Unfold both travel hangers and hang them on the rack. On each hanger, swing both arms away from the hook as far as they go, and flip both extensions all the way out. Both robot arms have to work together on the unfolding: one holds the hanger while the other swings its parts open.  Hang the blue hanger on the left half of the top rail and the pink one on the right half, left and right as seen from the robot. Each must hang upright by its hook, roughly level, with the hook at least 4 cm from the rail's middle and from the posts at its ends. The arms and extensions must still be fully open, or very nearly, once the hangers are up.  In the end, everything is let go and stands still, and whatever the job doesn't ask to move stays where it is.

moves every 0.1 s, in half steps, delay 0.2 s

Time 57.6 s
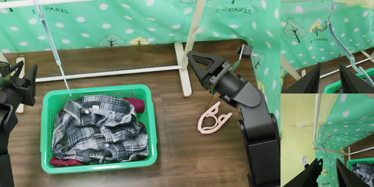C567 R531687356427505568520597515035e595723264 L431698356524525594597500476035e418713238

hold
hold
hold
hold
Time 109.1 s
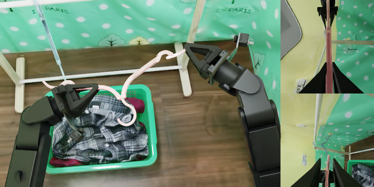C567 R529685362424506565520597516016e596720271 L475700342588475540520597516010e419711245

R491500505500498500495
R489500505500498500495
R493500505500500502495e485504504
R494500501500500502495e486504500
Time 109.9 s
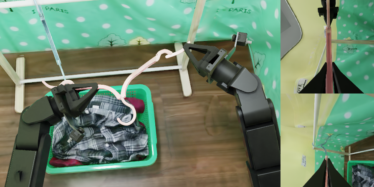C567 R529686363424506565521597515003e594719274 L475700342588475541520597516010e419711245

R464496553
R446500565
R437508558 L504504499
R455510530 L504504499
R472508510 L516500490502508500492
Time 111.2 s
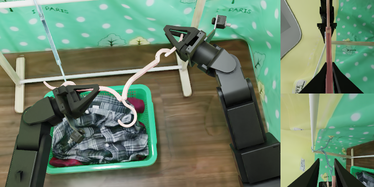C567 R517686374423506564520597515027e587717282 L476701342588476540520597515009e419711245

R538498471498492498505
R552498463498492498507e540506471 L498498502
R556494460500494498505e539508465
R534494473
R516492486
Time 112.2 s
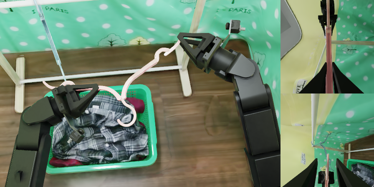C567 R526686368419509559521597515035e593717279 L475701342588475540520597516010e419711245

R503500496
hold
hold
hold
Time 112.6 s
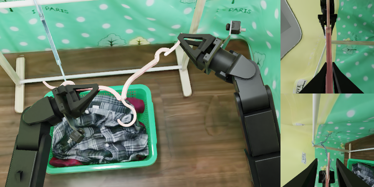C567 R526685368419508559521597515035e594717278 L475700342588475540520597516010e419712245

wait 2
L513510494480494485491
L526522486462488468491
L543530466457490461491
L545530466457490461491
L537516481461490460491
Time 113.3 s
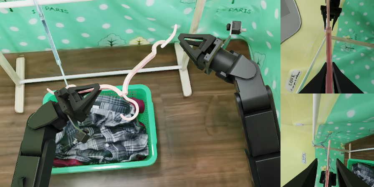C567 R526685367419508559521597515035e594717278 L479705341579470554538592495010e423715240

L533510493464490456491
L533510513466488455491
L531508525466488453491
L524502546469490451491
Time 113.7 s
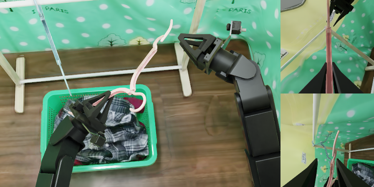C567 R526685367419508559521597515035e594717278 L485708342563466570566572476010e434722234

L518504559471490449491
L513506579471488449491
L515494591473486448491
L515490595475486448491
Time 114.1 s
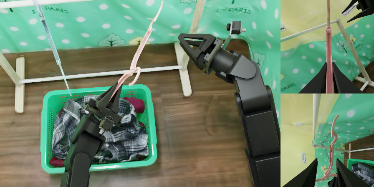C567 R526685367419508559521597515035e594717278 L488709352543463583589535470010e450726238

L515494591475488448491
L508502556486492472491
L503502521497498493491
L495508503
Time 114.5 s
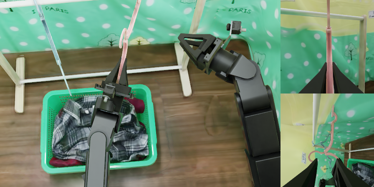C567 R526685367419508559521597515035e594717278 L491706368524466591597500475010e464727247

L493508503
L494504501
L494506501
L494504501
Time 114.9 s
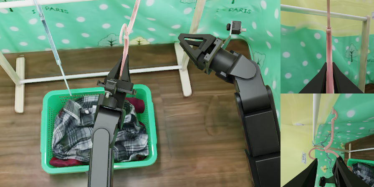C567 R526685367419508559521597515035e594717278 L491707369523466591597499475010e466727249

L494504501
L494500501
hold
L498498502
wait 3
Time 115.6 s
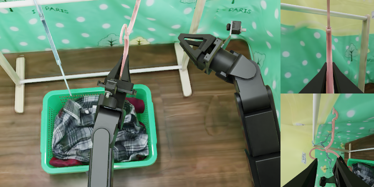C567 R526685367419508559521597515035e594717278 L492707369524466591597499475010e466727249

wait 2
L504514527490500503491
L510526554479500507491
L515520553481500505491
L523512554479500505491
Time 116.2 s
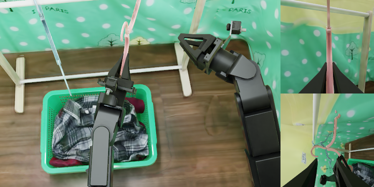C567 R526685367419508559521597515035e594717278 L491710374524474593597500475010e465726252

L528518561469500506491e489474559
L530502545482502501491e487478551
L543476539485508508491
L520486545473502508491
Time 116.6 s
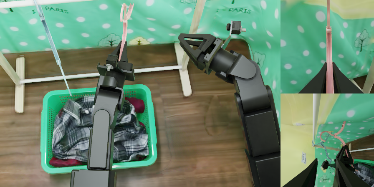C567 R526685367419508559521597515035e594717278 L494711385524490597597499476010e464721263

L520454545479500505491
L521432537484502502491e492466555
L529428512488504498491e491476537
L529420496497506506491
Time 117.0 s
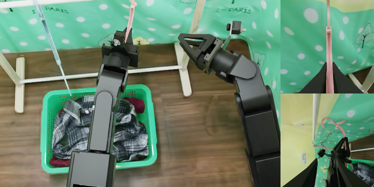C567 R526685367419508559521597515035e594717278 L493709394522512597598498478010e463716272

L507426483502502502491
L501436476
L497452467e475504490
L494470461e466508481
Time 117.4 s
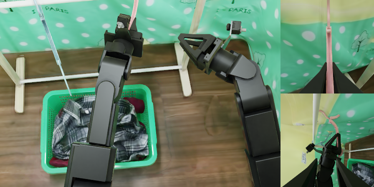C567 R526685367419508559521597515035e594717278 L497697392524517596597500475010e461714275

L488498460
L492518460
L497530465
L498526471
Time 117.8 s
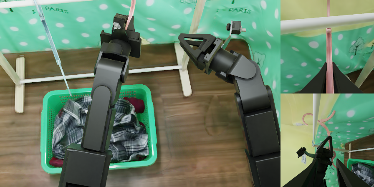C567 R526685367419508559521597515035e594717278 L495693387524514596597500475010e458715273

L495522477e475506480
L499514482e473502488
L498518484
L500518486
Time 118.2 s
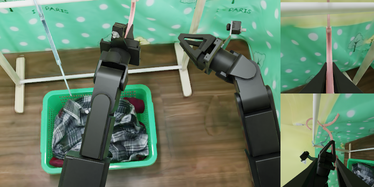C567 R526685367419508559521597515035e594717278 L494696384524515596597500475010e456717270

L502524484
L500528484
L500526486
L500520488
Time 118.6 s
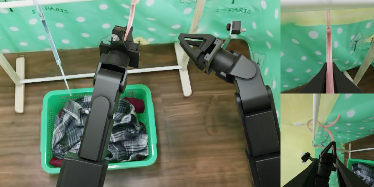C567 R526685367419508559521597515035e594717278 L494697383524514596597500475010e455717270

L499516490e485500494
L499516490e485500494
L499514492
L499508494
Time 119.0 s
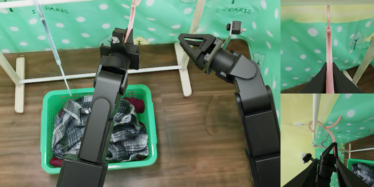C567 R526685367419508559521597515035e594717278 L494699383525515596597499475010e454717269

L499508494
L499508494
L501504496
hold
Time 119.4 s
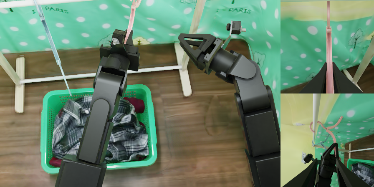C567 R526685367419508559521597515035e594717278 L494700382525515596597500475010e453717268

hold
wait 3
L500500500498500500527
L500500500498500500527
L500498500500500500522
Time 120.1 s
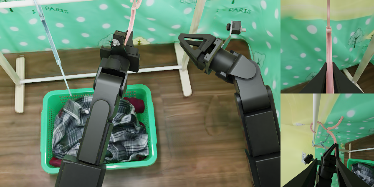C567 R526685367419508559521597515035e594717278 L494700382525515596597500475014e453717268

L498500500500500500505
hold
hold
hold
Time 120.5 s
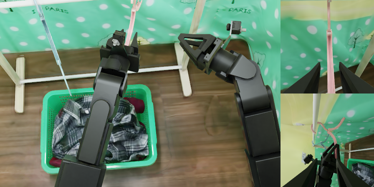C567 R526685367419508559521597515035e594717278 L494700382525515596597500475035e452718266

L492494471
L485490439
L480486426
L480484430
L483478437
L481478437
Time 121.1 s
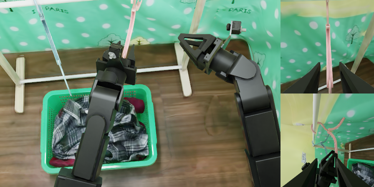C567 R526685367419508559521597515035e594717278 L492699370526516595597500474035e450721259

L483486461
L486490486
L492494503
L492498503
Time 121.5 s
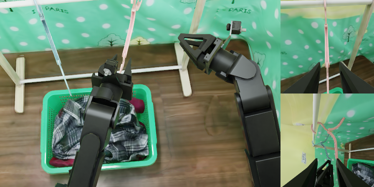C567 R526685367419508559521597515035e594717278 L491697361526515595596500473035e447723252

L492498503
L492498503
L493498503
hold
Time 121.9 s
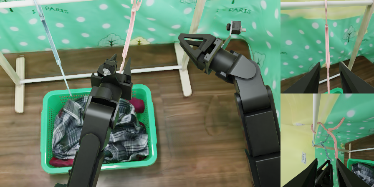C567 R526685367419508559521597515035e594717278 L490697361526515595597500474035e447723252

hold
hold
hold
hold
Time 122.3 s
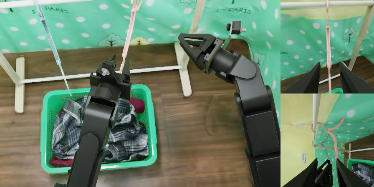C567 R526685367419508559521597515035e594717278 L490697361525515596597500474035e447723252

hold
hold
hold
hold
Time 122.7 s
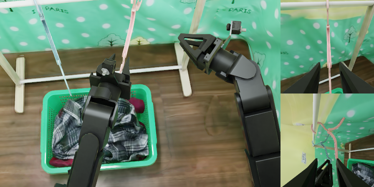C567 R526685367419508559521597515035e594717278 L489697361525515596597500474035e447723252

hold
hold
hold
hold
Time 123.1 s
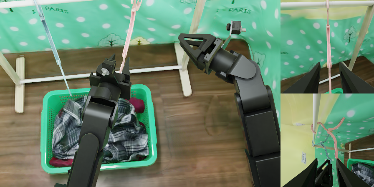C567 R526685367419508559521597515035e594717278 L489697361525515596597500474035e447723252

hold
hold
hold
hold
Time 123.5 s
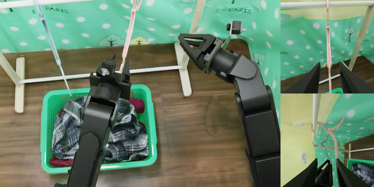C567 R526685367419508559521597515035e594717278 L489697361525515596597500474035e447723252

done
